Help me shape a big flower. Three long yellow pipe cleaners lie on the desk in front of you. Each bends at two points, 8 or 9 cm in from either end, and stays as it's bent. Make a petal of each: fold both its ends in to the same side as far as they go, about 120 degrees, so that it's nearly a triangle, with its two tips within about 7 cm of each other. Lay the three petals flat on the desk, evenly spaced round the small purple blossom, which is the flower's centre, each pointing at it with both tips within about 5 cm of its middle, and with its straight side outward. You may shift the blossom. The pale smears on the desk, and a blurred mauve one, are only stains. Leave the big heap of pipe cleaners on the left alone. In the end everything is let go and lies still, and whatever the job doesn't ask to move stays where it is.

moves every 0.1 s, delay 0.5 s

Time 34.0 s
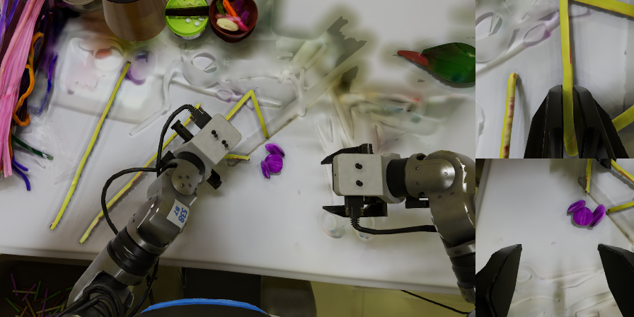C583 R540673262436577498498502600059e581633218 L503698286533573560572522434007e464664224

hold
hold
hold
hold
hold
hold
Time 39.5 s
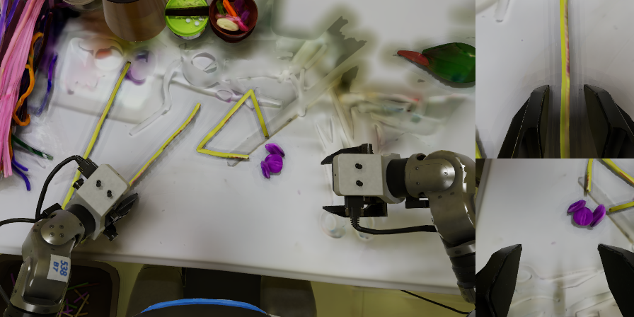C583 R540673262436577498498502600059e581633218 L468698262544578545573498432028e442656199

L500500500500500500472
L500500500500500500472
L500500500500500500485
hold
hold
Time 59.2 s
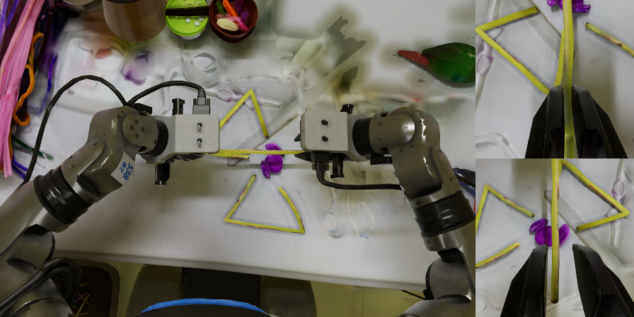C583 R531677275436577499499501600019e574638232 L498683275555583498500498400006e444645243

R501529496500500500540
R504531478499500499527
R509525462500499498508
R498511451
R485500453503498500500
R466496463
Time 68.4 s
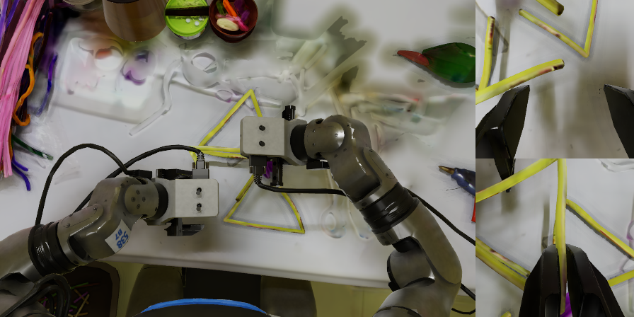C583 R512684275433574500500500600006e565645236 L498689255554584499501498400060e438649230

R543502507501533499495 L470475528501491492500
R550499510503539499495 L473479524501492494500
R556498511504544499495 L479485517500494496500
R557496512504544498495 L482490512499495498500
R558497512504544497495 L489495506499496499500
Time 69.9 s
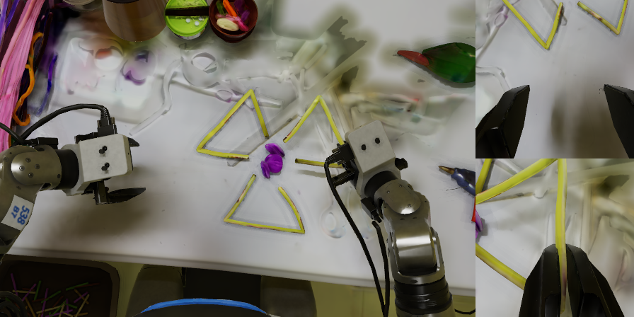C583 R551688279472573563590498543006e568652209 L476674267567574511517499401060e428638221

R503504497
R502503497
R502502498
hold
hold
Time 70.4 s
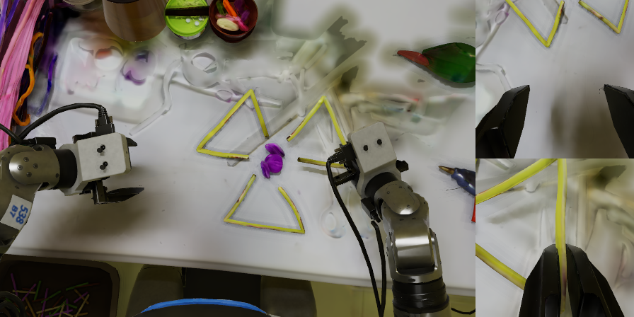C583 R552689279474573563591497541006e567652208 L476674268566574511518499402060e427638221

hold
R501510501499501503495
R503519502498502506495
R502523502498502505495
R500521502
R498512502
R498505501
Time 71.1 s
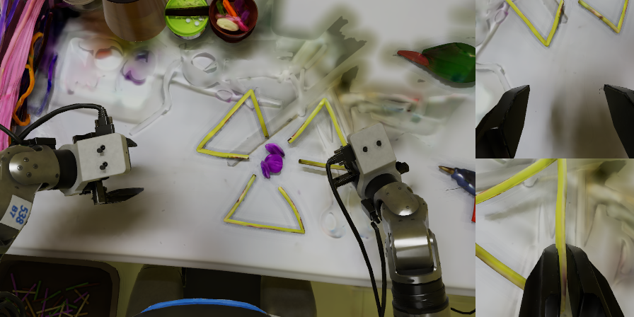C583 R553691279475574563591496541006e567652208 L476674267566574511518498402060e427638221

R498500502
R498500501
R498500501
R498500501
hold
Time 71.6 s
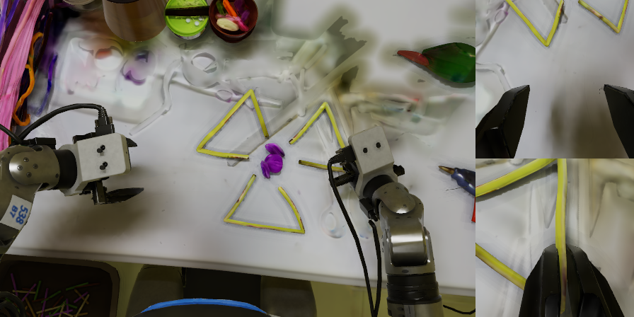C583 R554698279474574562592500538006e565654208 L476674267566574511518498402060e427638221

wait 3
R500500500500500500517
R500500500500500500517
R500500500500500500513
hold
hold
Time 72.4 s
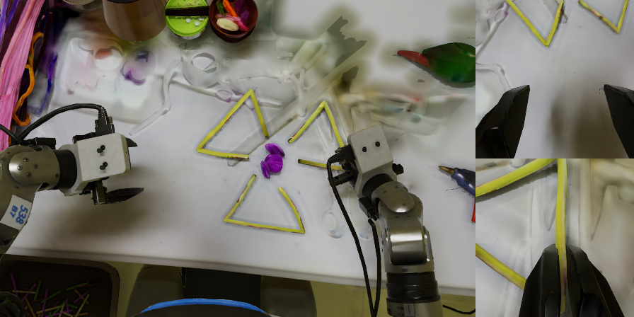C583 R554698279474574562592500539006e565654208 L476674267566574511518498402060e427638221

hold
hold
hold
hold
R500488500
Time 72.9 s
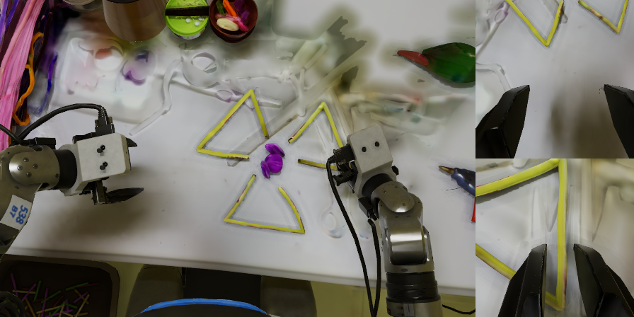C583 R554698279473574562592501539021e565653208 L476674267566574511518498402060e427638221

R500476500
R502460500
R504452499
R516456496501495501500
R527462493502490502500
R534476492502489502500
R532485494503490503500
R525491497503492502500
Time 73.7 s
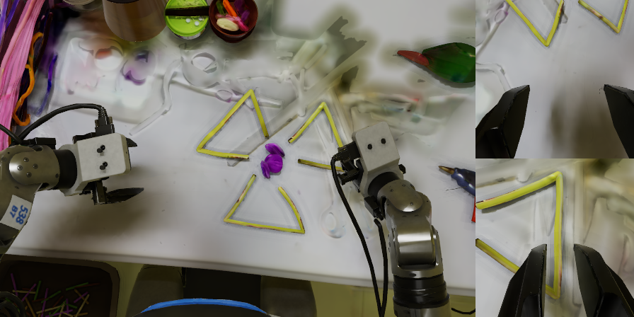C583 R555688279475575561592500539021e569651208 L476674267566574511518498402060e427638221

R521493498503494501500
R513495500502497500500
R509496501
R505497501
R505497502
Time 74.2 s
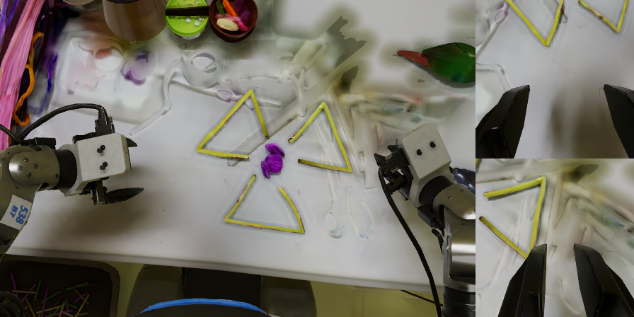C583 R566679275464574557586502552021e576643206 L476674267566574511518498402060e427638221

R504496502
R504497502
R503497502
R502498501
hold
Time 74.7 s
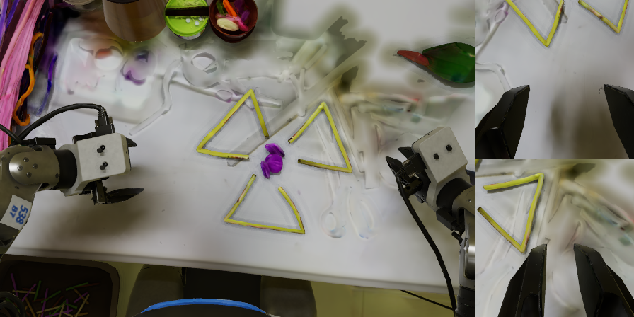C583 R568679274461573556584502554021e577641205 L476674267566574511518498402060e427638221

hold
hold
hold
hold
hold
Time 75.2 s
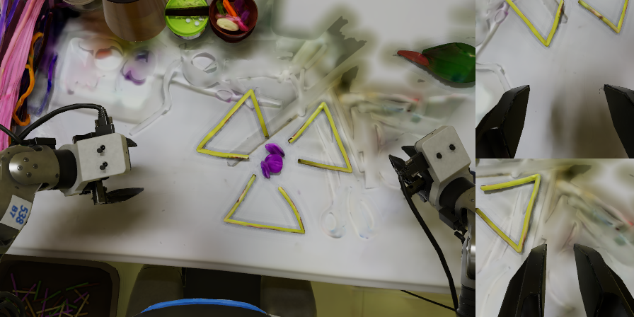C583 R569678275462573557584501554021e577641206 L476674267566574511518498402060e427638221

hold
hold
hold
hold
hold
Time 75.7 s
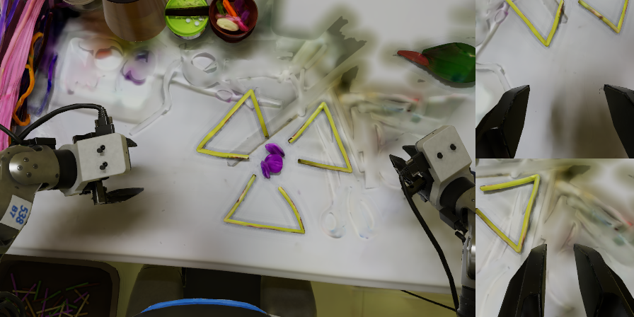C583 R569678275462573557584501554021e577641206 L476674267566574511518498402060e427638221

hold
hold
hold
hold
hold
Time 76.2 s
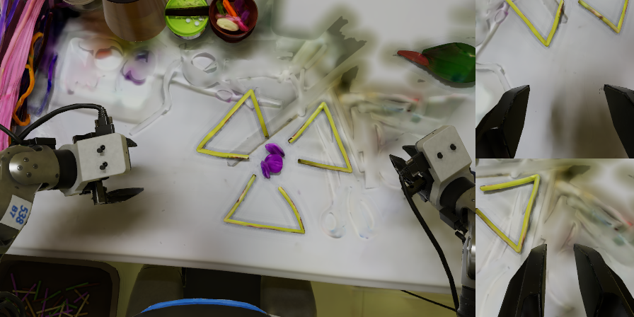C583 R569678275462573557584501554021e577641206 L476674267566574511518498402060e427638221

done
